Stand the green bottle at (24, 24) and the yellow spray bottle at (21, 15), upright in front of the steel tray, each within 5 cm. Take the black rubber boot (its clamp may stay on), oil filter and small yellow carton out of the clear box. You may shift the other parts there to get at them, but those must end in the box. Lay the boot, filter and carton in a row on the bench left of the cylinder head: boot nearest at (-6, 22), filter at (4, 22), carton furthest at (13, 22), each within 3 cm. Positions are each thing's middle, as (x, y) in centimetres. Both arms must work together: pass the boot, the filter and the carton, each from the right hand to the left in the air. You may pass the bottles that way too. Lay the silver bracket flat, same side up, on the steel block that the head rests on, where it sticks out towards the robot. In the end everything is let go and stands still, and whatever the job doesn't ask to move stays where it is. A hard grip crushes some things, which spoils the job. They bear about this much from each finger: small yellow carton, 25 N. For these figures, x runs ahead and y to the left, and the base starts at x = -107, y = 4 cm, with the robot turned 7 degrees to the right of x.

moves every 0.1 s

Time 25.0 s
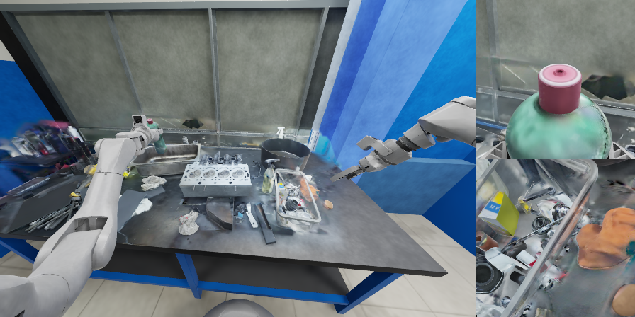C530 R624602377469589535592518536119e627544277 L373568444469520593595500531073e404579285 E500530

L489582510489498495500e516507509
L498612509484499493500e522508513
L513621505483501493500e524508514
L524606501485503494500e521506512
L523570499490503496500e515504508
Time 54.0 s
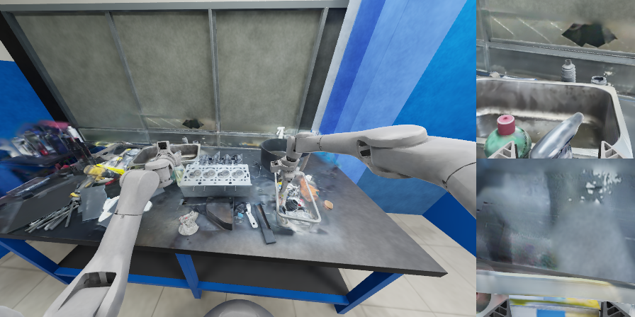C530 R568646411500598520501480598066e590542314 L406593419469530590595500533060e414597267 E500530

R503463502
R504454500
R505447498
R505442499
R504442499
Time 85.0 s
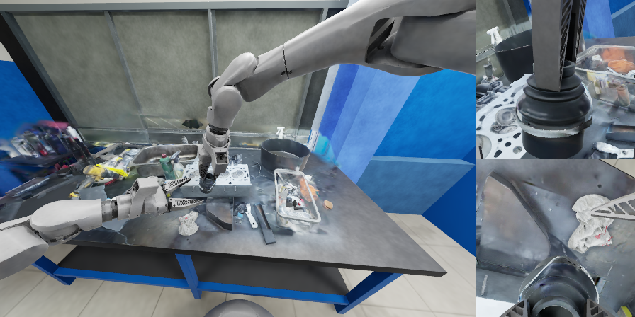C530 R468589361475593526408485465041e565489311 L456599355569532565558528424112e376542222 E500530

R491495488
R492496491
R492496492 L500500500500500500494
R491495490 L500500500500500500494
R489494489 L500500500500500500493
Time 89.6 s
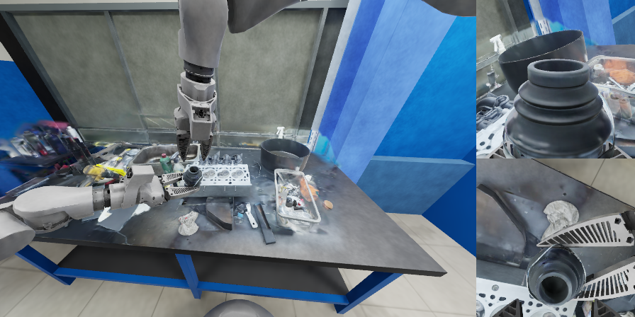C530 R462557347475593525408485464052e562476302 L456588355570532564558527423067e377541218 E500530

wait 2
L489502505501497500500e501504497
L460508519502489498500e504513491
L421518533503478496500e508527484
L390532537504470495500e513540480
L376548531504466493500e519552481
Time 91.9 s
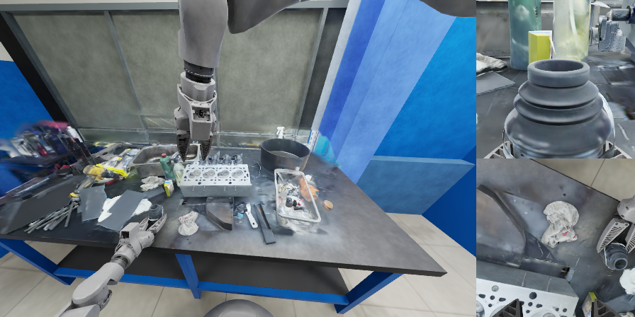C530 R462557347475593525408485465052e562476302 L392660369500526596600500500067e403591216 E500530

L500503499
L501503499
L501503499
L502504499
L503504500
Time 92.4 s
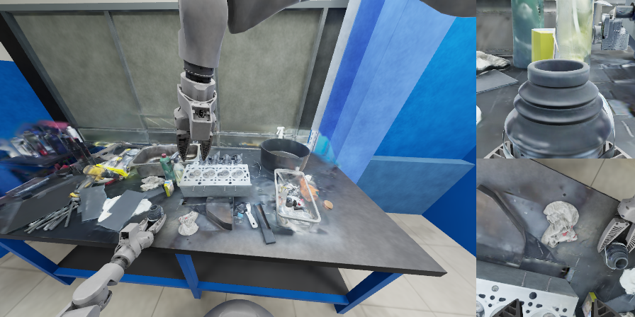C530 R462557347475593525408485465052e562476302 L392661369499526597600500501067e403591217 E500530

L503504500
L502504499
L502504499
L502504499
L503504500
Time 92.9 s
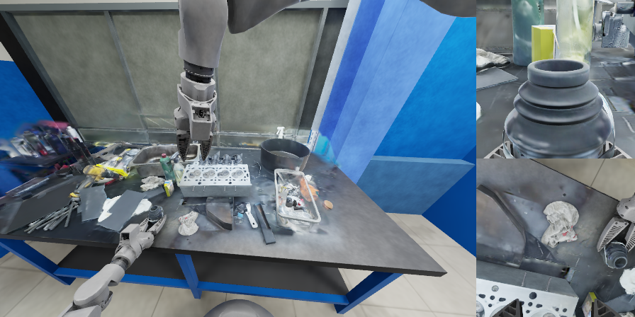C530 R462557347475593525408485465052e562476302 L391662369499526597600500501067e404591217 E500530

L503504499
L503503499
L502504499
L502505499
L500500500
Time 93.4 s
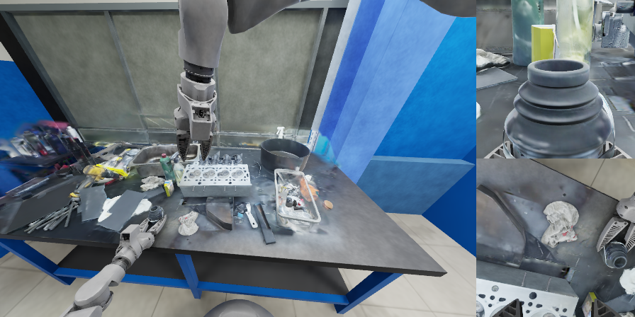C530 R462557347475593525408485465052e562476302 L391663369499525597600500501067e404592218 E500530

hold
hold
hold
L500501499500500500540
L500501499500500500540
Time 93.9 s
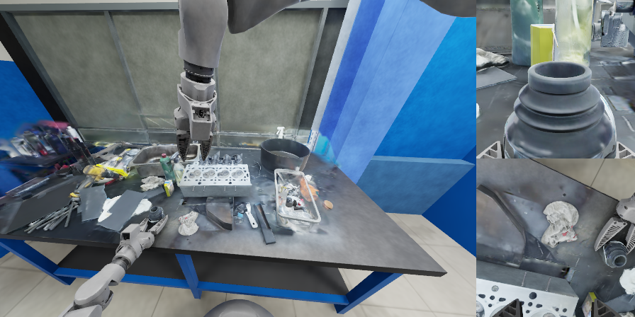C530 R462557347475593525408485465052e562476302 L392663369500526597600500500081e404592218 E500530

L500501499500500500534
L500501499500500500514
L500501499500500500506
hold
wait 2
L500484487
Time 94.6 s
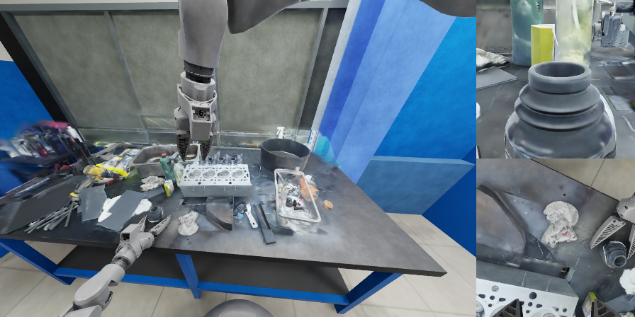C530 R462557347475593525408485465052e562476302 L391663369500526597600500500114e404592218 E500530

L500467474
L502461466
L504464463
L503464464
L503464464
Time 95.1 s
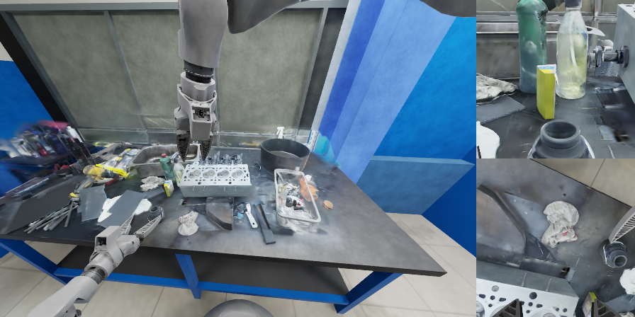C530 R462557347475593525408485465052e562476302 L391641353500525597600500500114e401578198 E500530

L503481477
L503498490
L500501498
hold
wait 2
R511505514501503500500e507502502
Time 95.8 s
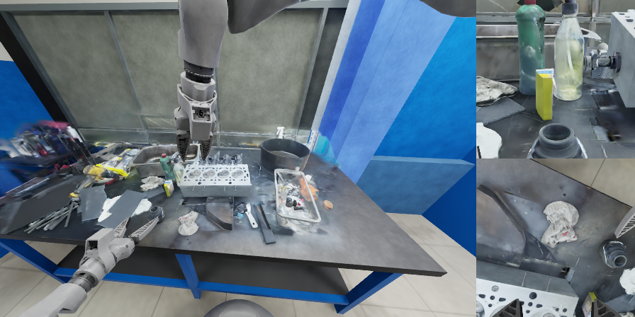C530 R462557347475593525408485465052e564477303 L392638349500526597600500500114e401573193 E500530

R542521547502512499500e524510507
R588545585504523498500e547522511
R629570597504530498500e566535510
R585548556502519499500e545524505
R597562541500519498500e547531500
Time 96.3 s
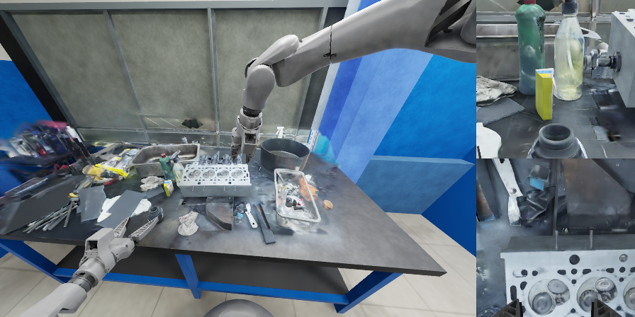C530 R506581380491593536400491498052e585488305 L392638349500526597600500500114e401573193 E500530

R642595539501525495500e564545492
R602572519499518497500e547534493
R585571495498514499500e541534487
R605588484498516497500e548540479
R599591467496515497500e545542476
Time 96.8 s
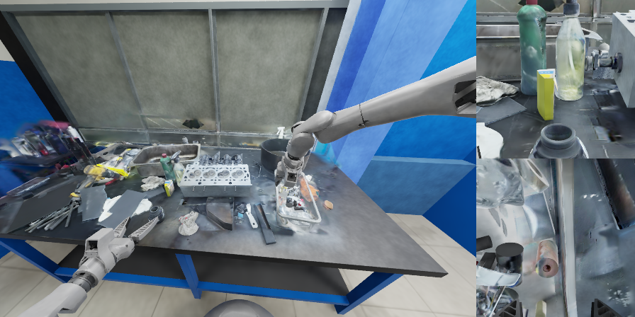C530 R564624383510594534404499529052e608505300 L392638349500526597600500500114e401573193 E500530

R554556472498509499500e528527481
R519523487500504501500e512512491
R504505499
R501499502
R501499503
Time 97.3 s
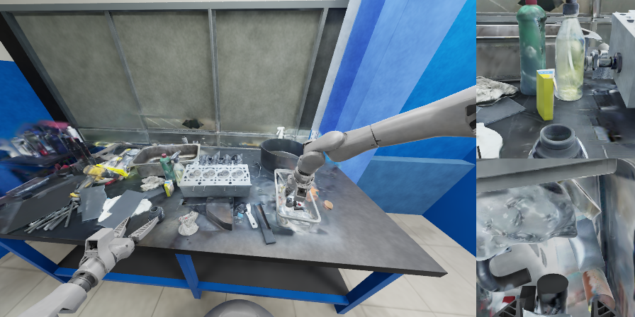C530 R573634377511594531406500534052e614511296 L392638349500526597600500500114e401573193 E500530

R501499503
R502499503
R501499502
R500499501
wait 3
R501505502
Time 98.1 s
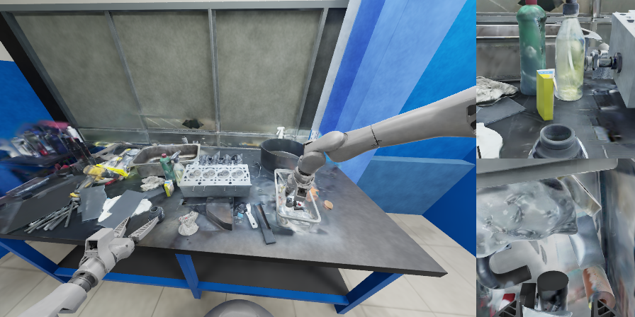C530 R573634378511594533406499534052e614511296 L392638349500526597600500500114e401573193 E500530

R502511504
R503515503
R503516502
R503516502
R503515502
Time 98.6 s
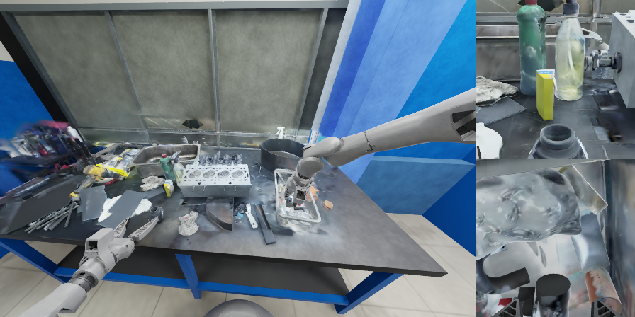C530 R574639380511594533406499534052e613514297 L392638349500526597600500500114e401573193 E500530

R502515502
R502516503
R502516503
R502515503499499499500
R501515503
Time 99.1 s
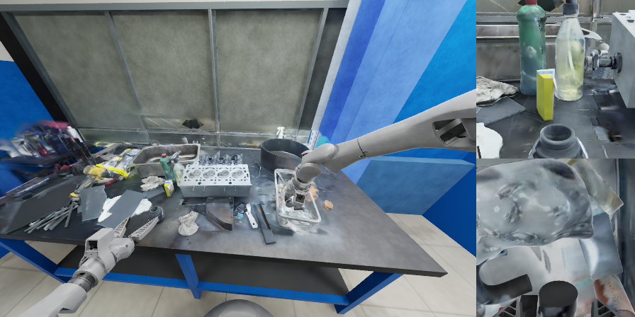C530 R576646381512594533406500535052e612517299 L392638349500526597600500500114e401573193 E500530

R500515502
R500515502
R500515503
R499514503
R500512504
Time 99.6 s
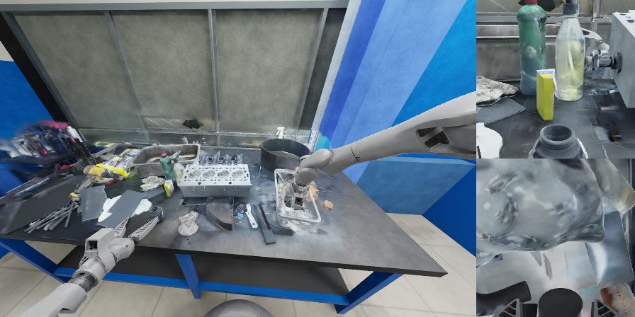C530 R577652383512594532406500534052e610521302 L392638349500526597600500500114e401573193 E500530

R501511507
R501509508
R501508508
R500507507
R500507507
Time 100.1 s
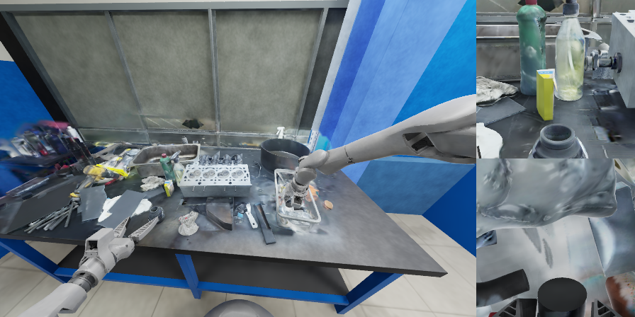C530 R579656389512594533406500534052e607524304 L392638349500526597600500500114e401573193 E500530

R499507506
R499507505
R498509503
R498510501
R497511498
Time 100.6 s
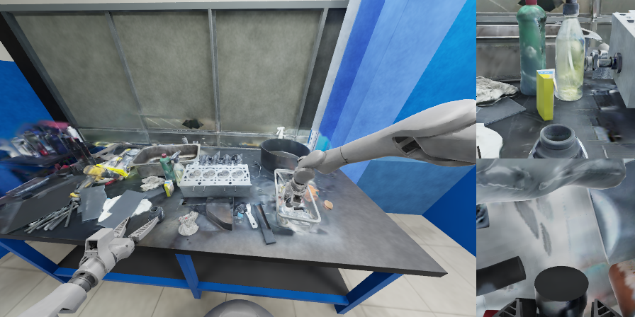C530 R581658393512593533406500534052e605527306 L392638349500526597600500500114e401573193 E500530

R497513496
R497509496499499501494
R496505496499499501494
R498503497499500500488
R498503497499500500488
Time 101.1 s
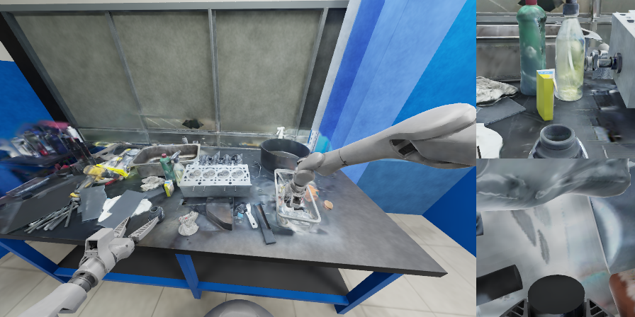C530 R580660393512594533406500534040e605528306 L392638349500526597600500500114e401573193 E500530

R498503496499500500488
R498503496499500500494
R498503497499500500494
R498503497499500500494
R497499493499500500504
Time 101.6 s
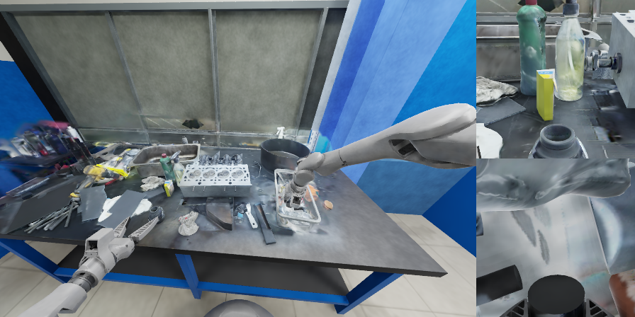C530 R580660392512594533406500534040e605528306 L392638349500526597600500500114e401573193 E500530

R496495489
R495491486
R497488489
R496484487
R496481484
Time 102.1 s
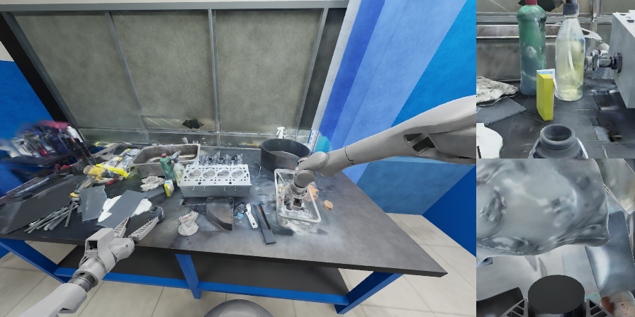C530 R577656384511594531406500533040e608523303 L392638349500526597600500500114e401573193 E500530

R497465491
R500452498
R500444501
R500444500
R500444501
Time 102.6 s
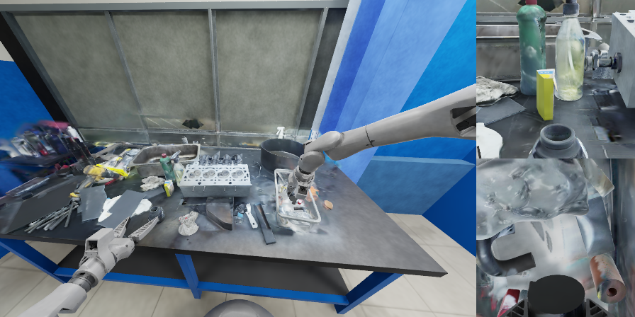C530 R577636383512594532406500533040e612513298 L392638349500526597600500500114e401573193 E500530

R499443501
R498465501
R497485502
R498497499
R498499498
R498499498
R498498499
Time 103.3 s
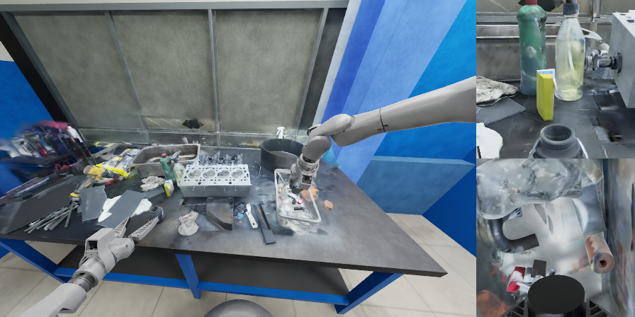C530 R577622383512594532406500533040e614507294 L392638349500526597600500500114e401573193 E500530

R499499500
R500499500
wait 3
R498499503501499500500e500500500
R493495509504495499500e499497500
R484489518508490498500e497493501
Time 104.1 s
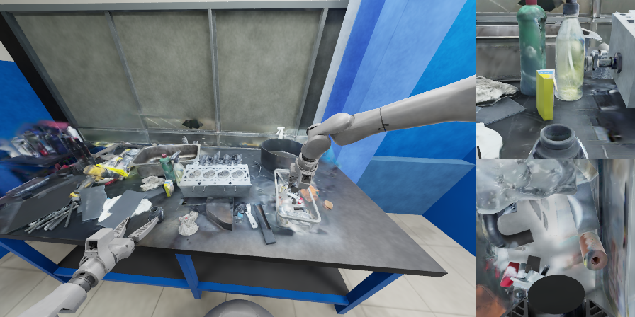C530 R575621384511593534405500531040e614506294 L392638349500526597600500500114e401573193 E500530

R474482526512485497500e494490502
R463476530515481496500e493487502
R450470530517477496500e491485503
R435465525518473497500e490483502
R421462515519469497500e489481501
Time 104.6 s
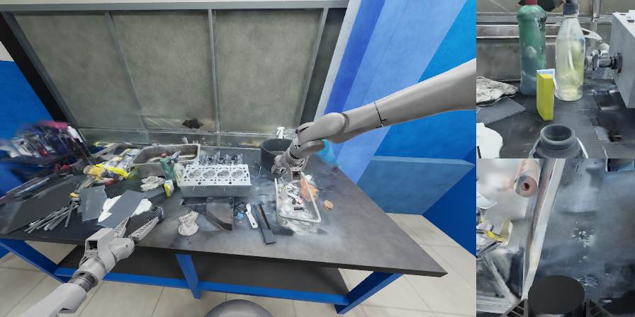C530 R549606399496578562401503490040e609499295 L392638349500526597600500500114e401573193 E500530

R409461501518466498500e488480501
R401463484516463499500e488480500
R400466467515462500500e488480499
R403471450513463500500e488481498
R409476436510464500500e488482498
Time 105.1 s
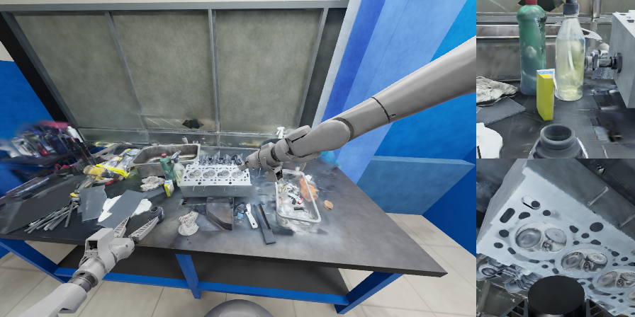C530 R500589385454561564427514433040e604490295 L392638349500526597600500500114e401573193 E500530

R422483428508466500500e489484498
R437488428506470501500e490486498
R453494434504475500500e492488498
R467496446503481500500e493491498
R481499466501489500500e496495499
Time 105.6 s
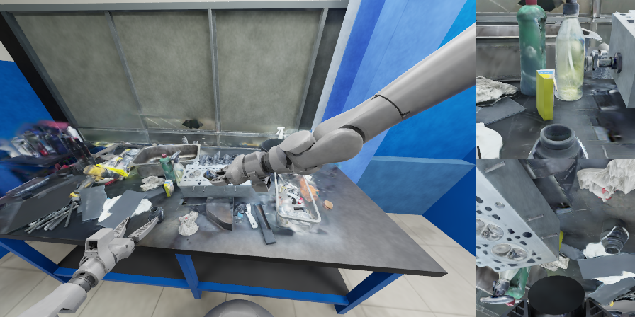C530 R475584355430556544461521410040e600484294 L392638349500526597600500500114e401573193 E500530

R492500485500495500500e498498500
R496500494
R497499496
R498499496
R498499496
R497500496
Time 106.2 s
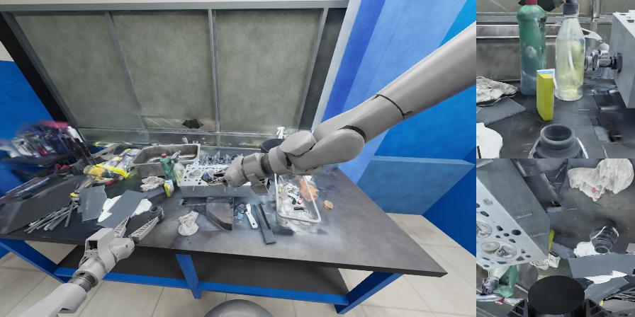C530 R474584352429557542464521409040e599483294 L392638349500526597600500500114e401573193 E500530

R498500498
hold
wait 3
L499501500e499500501
L498502500498501498500e495496502
L496502500496503496500e489490503
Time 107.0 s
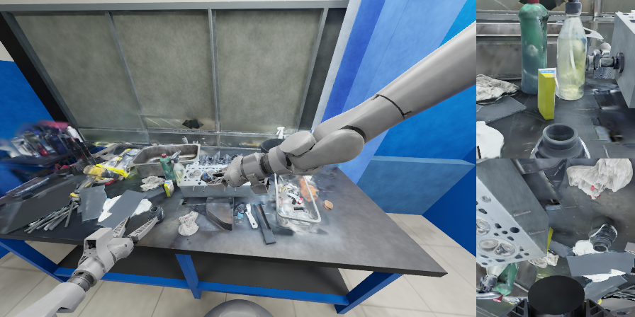C530 R473584352428556541464521409040e599483294 L391638349501527596600498500114e399571194 E500530

L497502499494506494500e483484506
L500500500493508493500e479479508
L505497500491509491500e477474511
L514490502491511489500e475471514
L526482503491514486500e475469517
